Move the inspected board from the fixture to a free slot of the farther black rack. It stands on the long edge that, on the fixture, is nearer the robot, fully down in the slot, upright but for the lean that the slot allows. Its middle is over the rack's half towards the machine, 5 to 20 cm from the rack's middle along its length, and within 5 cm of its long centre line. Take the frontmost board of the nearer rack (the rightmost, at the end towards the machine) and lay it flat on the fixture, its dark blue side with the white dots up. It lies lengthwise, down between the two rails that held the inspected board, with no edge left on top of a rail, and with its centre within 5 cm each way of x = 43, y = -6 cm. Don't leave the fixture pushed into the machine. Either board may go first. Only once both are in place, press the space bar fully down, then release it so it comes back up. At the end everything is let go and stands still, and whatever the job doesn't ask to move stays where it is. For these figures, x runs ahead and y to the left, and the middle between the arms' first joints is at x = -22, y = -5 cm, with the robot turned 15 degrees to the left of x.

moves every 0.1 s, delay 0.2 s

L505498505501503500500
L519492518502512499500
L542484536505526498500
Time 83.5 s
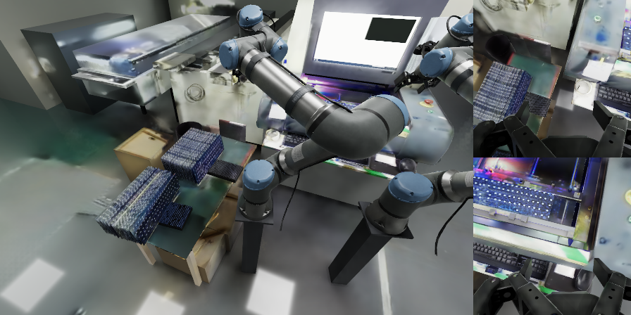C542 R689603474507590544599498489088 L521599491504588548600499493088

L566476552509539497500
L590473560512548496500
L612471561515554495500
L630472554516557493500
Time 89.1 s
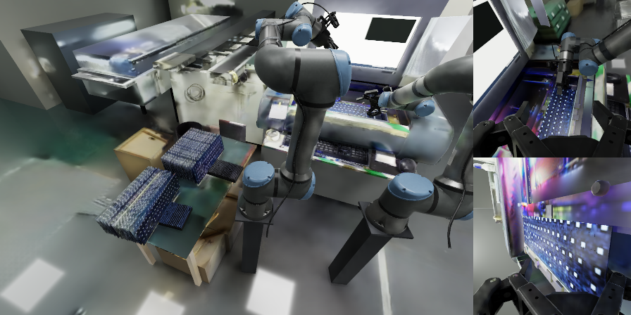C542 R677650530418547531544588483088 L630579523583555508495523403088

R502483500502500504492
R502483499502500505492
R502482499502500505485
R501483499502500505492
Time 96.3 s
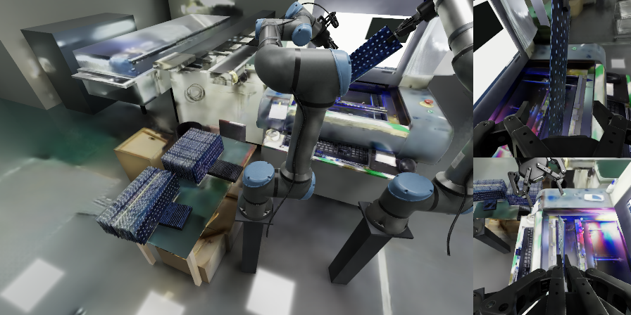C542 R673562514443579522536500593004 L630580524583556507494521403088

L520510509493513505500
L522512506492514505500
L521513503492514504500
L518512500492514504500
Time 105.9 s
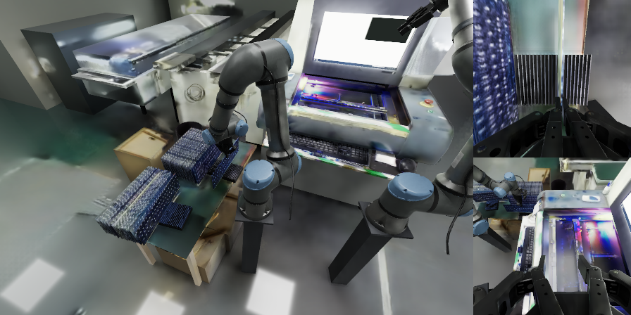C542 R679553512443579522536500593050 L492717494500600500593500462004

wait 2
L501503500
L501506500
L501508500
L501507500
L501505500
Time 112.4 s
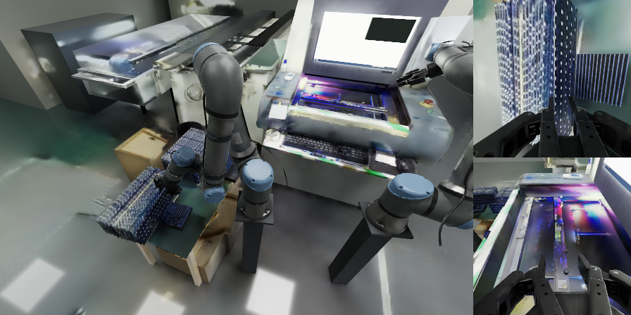C542 R719616531424559529535500594050 L420703412453587512585549479021

L491510502496499485500
L490509502495500485500
L490510502496500485500
L490510503496500484500
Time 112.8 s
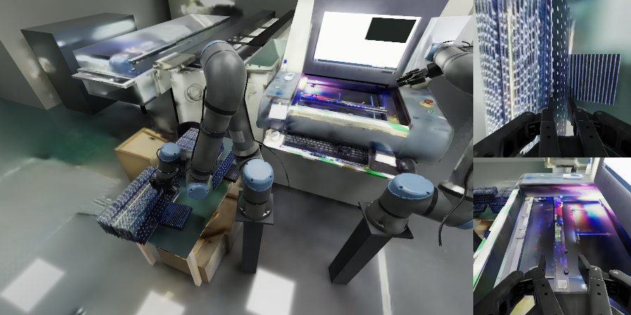C542 R719616531424559529535500594050 L416707413470595507592531477021

L490511503496500484500
L490510502496500485500
L490511502496500485500
L493511502496500488500
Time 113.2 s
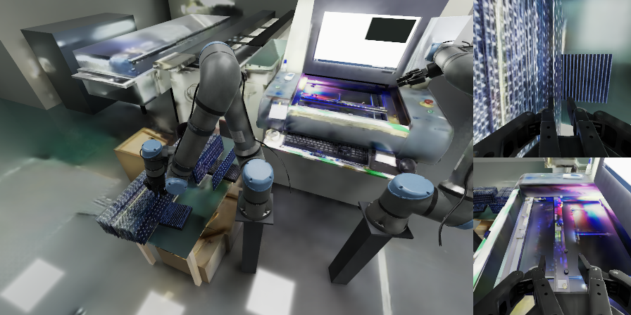C542 R719616531424559529535500594050 L413710414490599503596510475021

L495512502497500490500
L498513501498500495500
L498513500
L500510500
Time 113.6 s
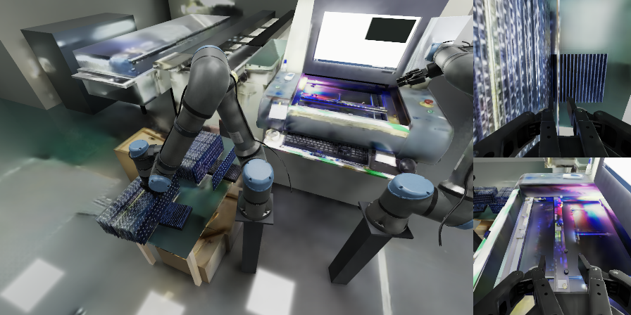C542 R719616531424559529535500594050 L410715415503600499597497476021

L501509500
L501508500
L501509500
L500507500
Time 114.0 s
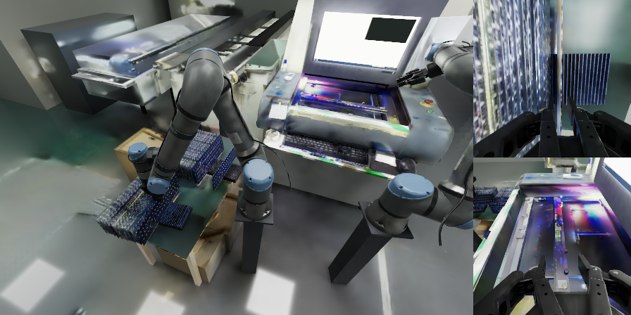C542 R719616531424559529535500594050 L410718415503600499597497475021

L500504500500500500494
L500503500500500500494
L500501500500500500479
L501502500500500500484
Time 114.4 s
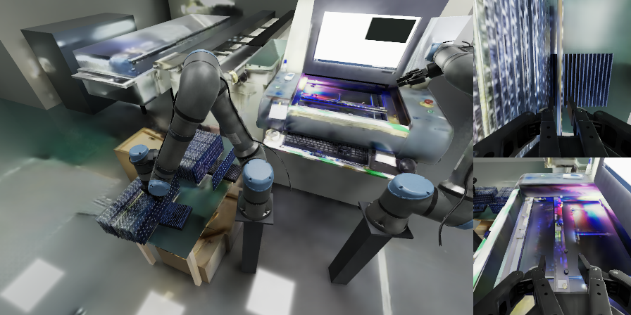C542 R719616531424559529535500594050 L410720415503600499597497475016

L500501500500500500485
hold
hold
hold
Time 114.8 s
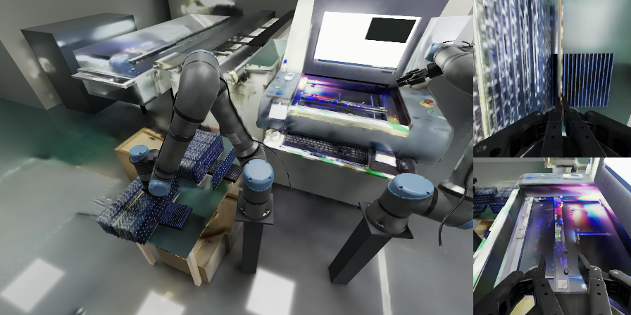C542 R719616531424559529535500594050 L410720415503600499597497475004

L501494500
L501488500
L500489500
L499488500
L499487500
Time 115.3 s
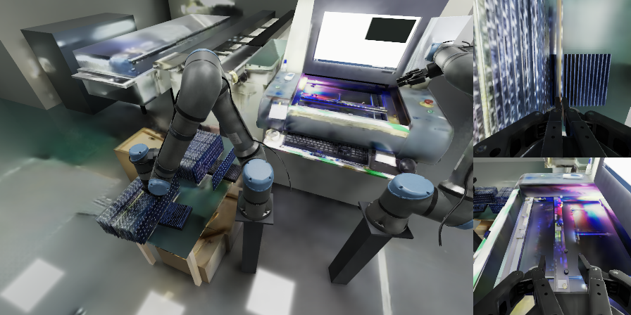C542 R719616531424559529535500594050 L411718415503600499597497475004

L499488500
L498494500
L498498500
L499498500
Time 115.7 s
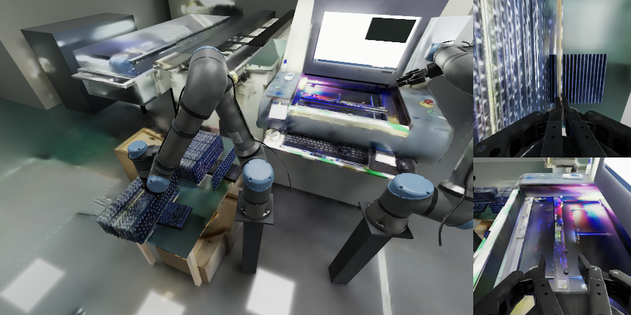C542 R719616531424559529535500594050 L411715415503600499597497475004

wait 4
L503498500499502499497
L513493500496509496497
L527485500491519491497
L539476499487528486497
L546467497485534482497
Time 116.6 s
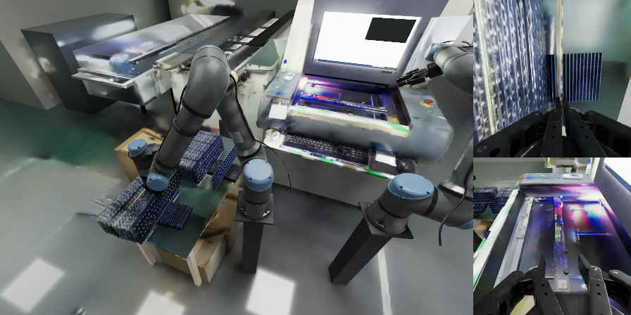C542 R719616531424559529535500594050 L415712415508600494594491466004

L548460495484537479497
L546456493485537479497
L540457491487534480497
L530462491490528484497
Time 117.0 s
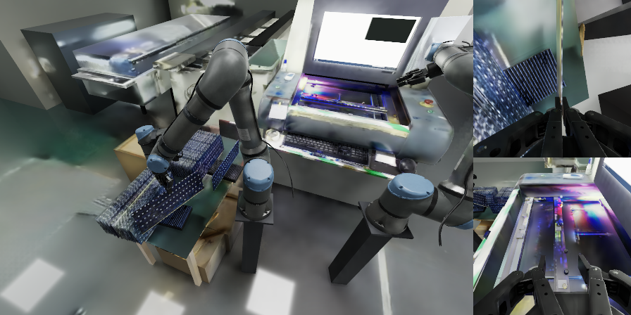C542 R719616531424559529535500594050 L432699414524592468565461435004

L518474494493518489497
L508488498497508496497
L502498499
hold
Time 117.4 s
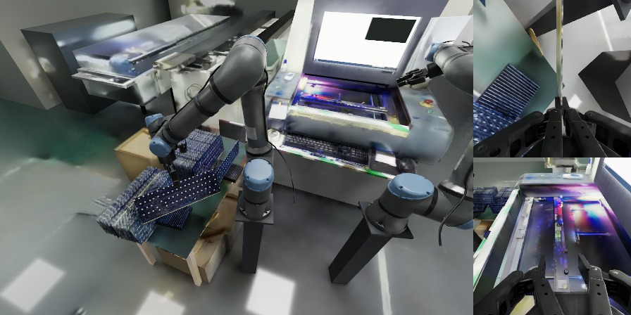C542 R719616531424559529535500594050 L440689411527584453539446425004

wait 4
L500498503500502500497
L498493513501507500497
L497484528503516501497
L496473545505524503497
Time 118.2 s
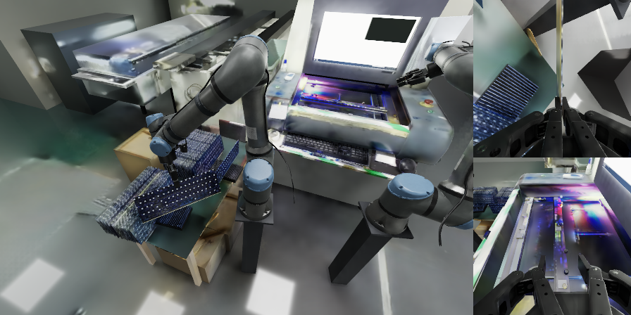C542 R719616531424559529535500594050 L440688412525584453537446424004

L499464559506532504497
L504456572507538504497
L514449582508545504497
L526442589508549505497
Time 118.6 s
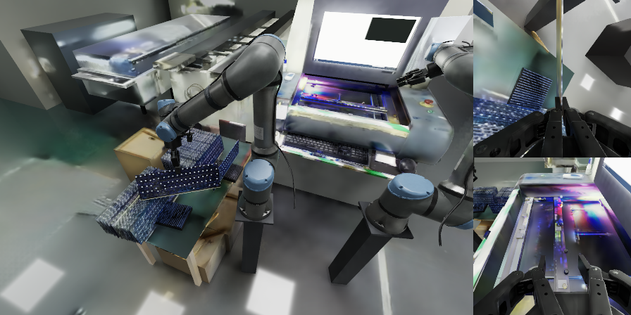C542 R719616531424559529535500594050 L440677432505588453509453412004

L540436592507553505497
L553430591507556506497
L567427585506558507497
L580425576506558508497
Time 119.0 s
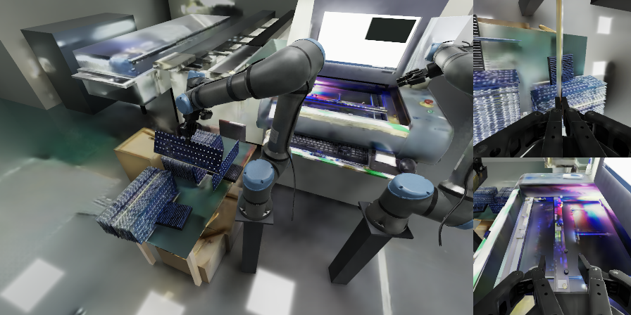C542 R719616531424559529535500594050 L452655464473591469455460421004

L590425564505556509497
L594425551505555509497
L595429536505552509497
L591433522505548510497
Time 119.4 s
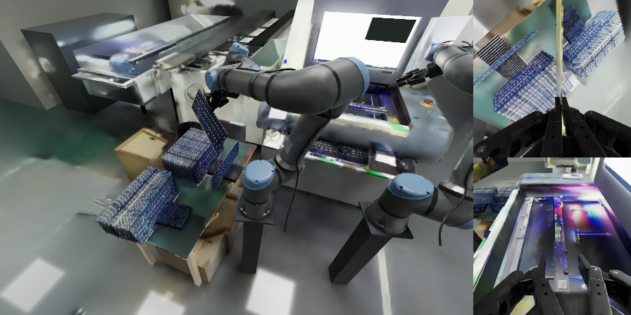C542 R719616531424559529535500594050 L483628489453588503416457466004

L585440510505542510497
L574447502505537509497
L560457497504530508497
L544467495503522506497
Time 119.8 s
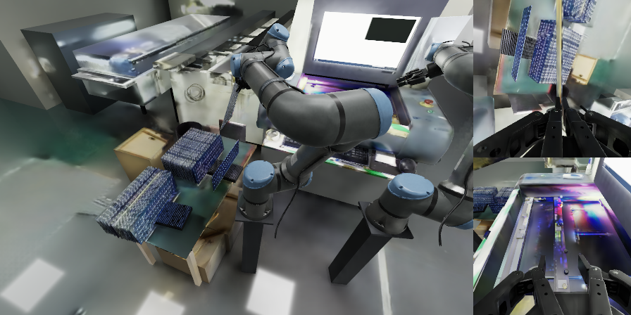C542 R719616531424559529535500594050 L514606495453581535416447512004

L527480495502513504497
L512490497501506501497
L503497499
hold
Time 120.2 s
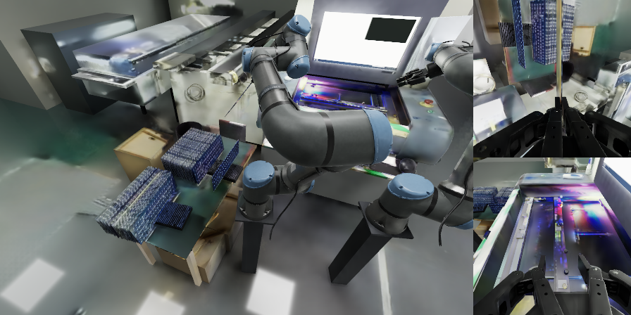C542 R719616531424559529535500594050 L526598493457578546423442527004

hold
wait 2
L507499507500503501497
L525498527500512502497
L554498554500524505497
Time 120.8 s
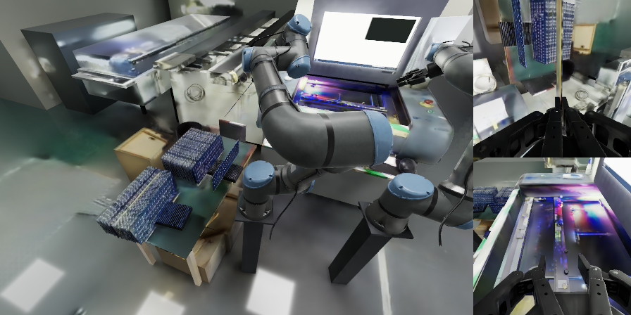C542 R719616531424559529535500594050 L526598493458578546423442528004

L587501576501537507497
L621507584502545509497
L588507554502532506497
L607513548502534507497
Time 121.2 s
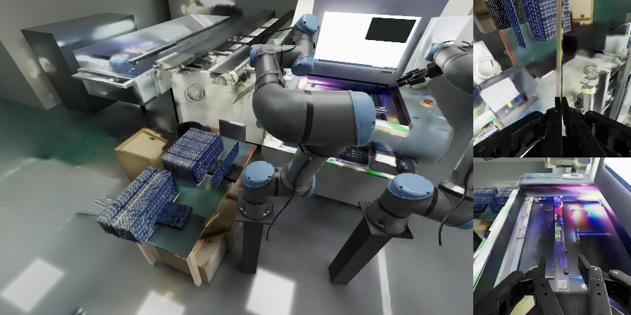C542 R719616531424559529535500594050 L553598517474575561445436554004

L633521541504539508497
L621520536503535507497
L623525518505533507497
L631530505507534508497
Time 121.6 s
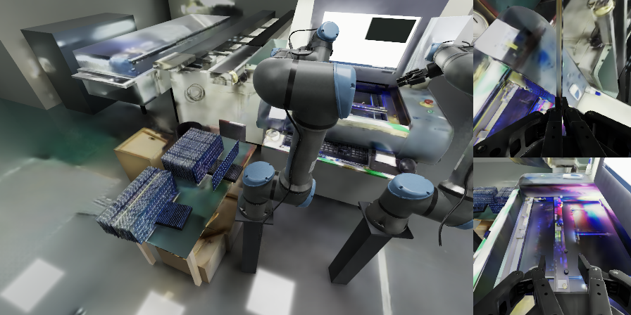C542 R719616531424559529535500594050 L597604534498571571481430569004

L618528501506530507497
L598527490505525506497
L583523485505521504497
L586525483505522504497
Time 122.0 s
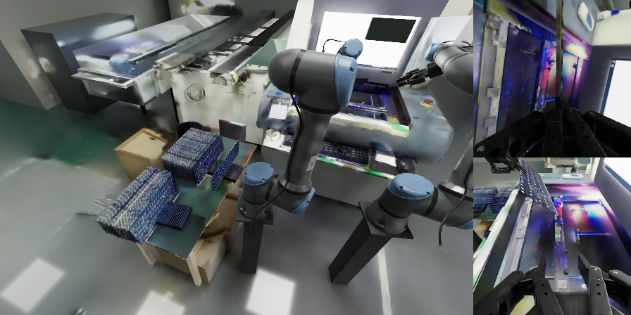C542 R719616531424559529535500594050 L632612535516567573508426566004

L537512491502510502497
L510503498
hold
hold
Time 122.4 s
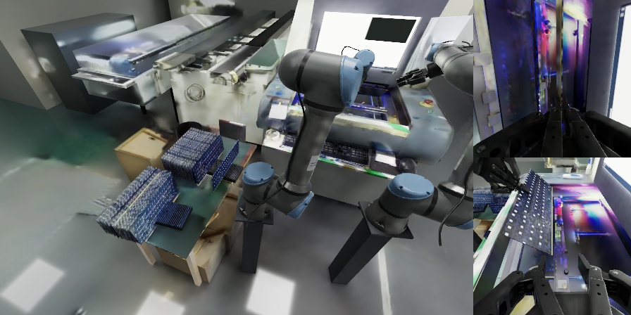C542 R719616531424559529535500594050 L654619531527565571523424560004

hold
hold
L501520503
L500555507
L498570508
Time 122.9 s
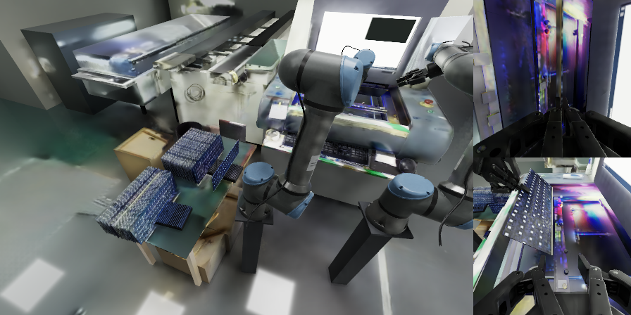C542 R719616531424559529535500594050 L654619531527565571523424560004

L497547505
L498515502
hold
hold
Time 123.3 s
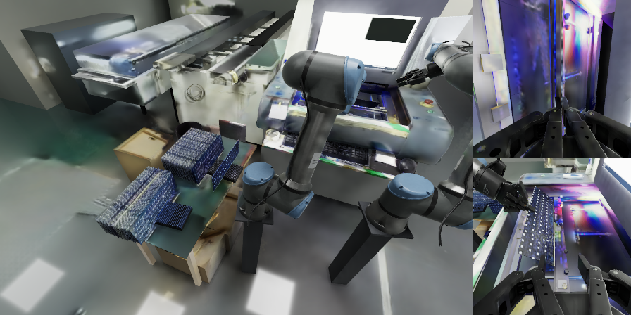C542 R719616531424559529535500594050 L654637533527565571523424560004

hold
L499503501
L499506502
L500507501
L500506501
L500503500
L500502500
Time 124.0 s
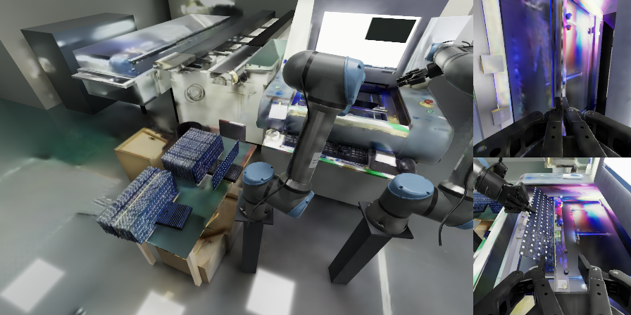C542 R719616531424559529535500594050 L653639534527565571523424560004

L499507498497500501515
L499512497494500502515
L498516496491500503525
L498514497490499504515
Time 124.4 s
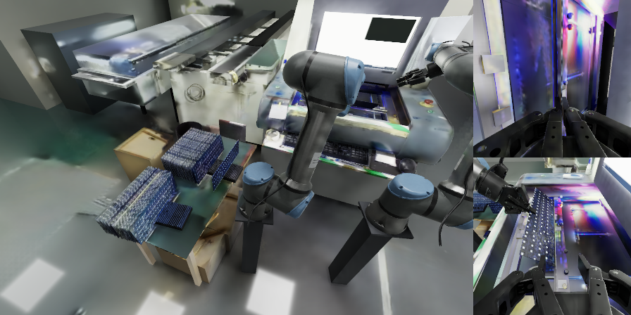C542 R719616531424559529535500594050 L653641533527567569524426563014

L498515497490499504518
L499514498491500504509
L500515499491500503512
L500514499491500503505
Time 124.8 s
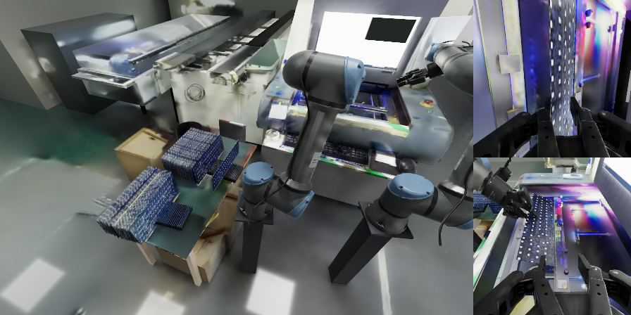C542 R719616531424559529535500594050 L653647532523576561527435571036

L498508495492500503505
L496503492493500503500
L495498489493500503500
L495495488494500502500
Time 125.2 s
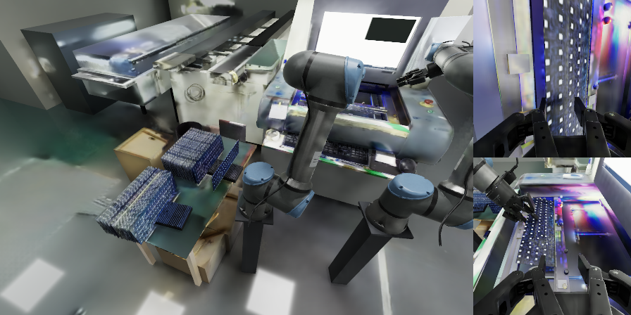C542 R719616531424559529535500594050 L652651530520583552530444577042

L495494487495500502500
L495492488495499501500
L496491490496499501494
L497486491498500500494
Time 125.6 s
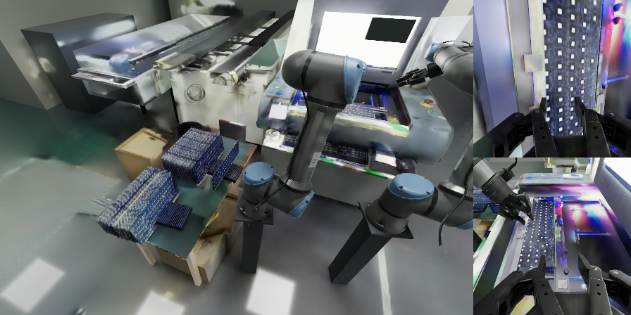C542 R719616531424559529535500594050 L650650526517587546532451581042

L498484495500500500482
L499482496500500500487
L500483498500500500476
L500482498500500500487
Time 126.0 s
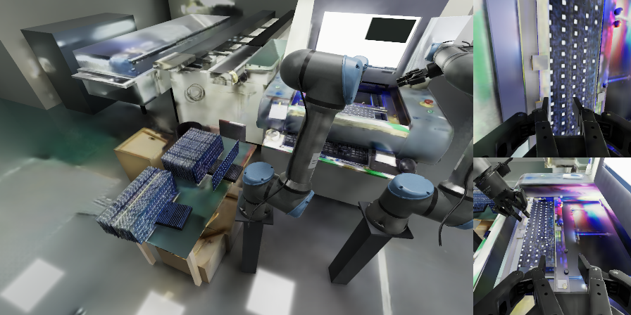C542 R719616531424559529535500594050 L649645523517588544531453583024

L500482498500500500476
L500482498500500500488
L500487498500500500488
L500493499
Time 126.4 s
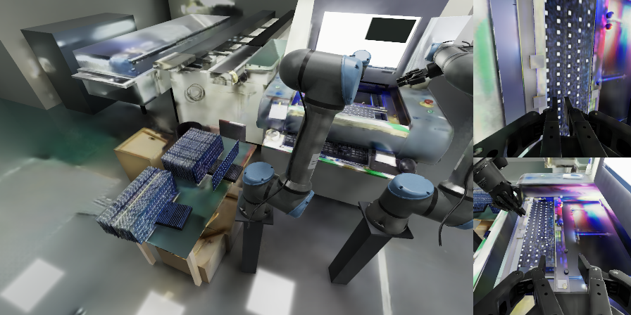C542 R719616531424559529535500594050 L649640523516589543532454583000

L501497499
L501498500
L501498500
hold
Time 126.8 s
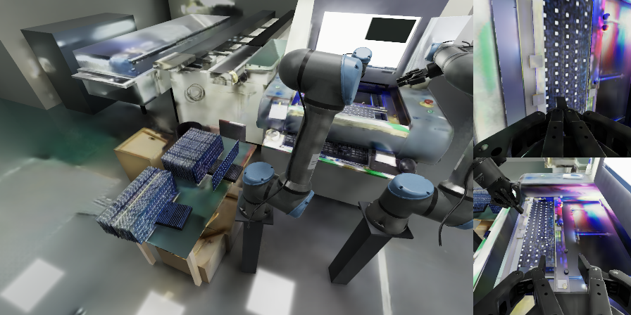C542 R719616531424559529535500594050 L649638523516589543531453583000

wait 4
L497499495
L490496481501501498500
L480495461502501497500
L471495443503502495500
L465498433503502495500
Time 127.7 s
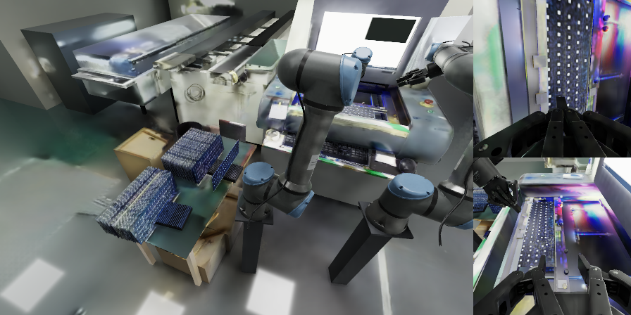C542 R719616531424559529535500594050 L646637517518588544531452582000

L463502431503502495500
L465507435503502496500
L471509446502502496500
L481508464501501497500
